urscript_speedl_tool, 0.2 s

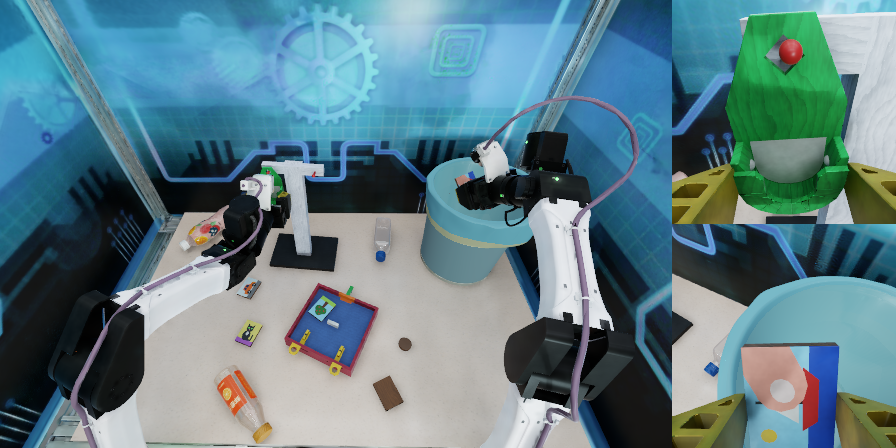R 301 471 562, -24 59 77, 91 -14 40, 45. L -169 525 606, 9 12 99, 100 1 -9, 56. Camera 807, -1 72 69, 100 1 0

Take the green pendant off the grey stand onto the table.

speedl(in_tool([-0.002, 0.023, 0.018, -0.07, 0.01, 0.05]), a=5) # right
rq_move(255) # right
speedl(in_tool([0.000, 0.000, 0.000, 0.00, 0.00, 0.00]), a=5) # left
rq_move(217) # left
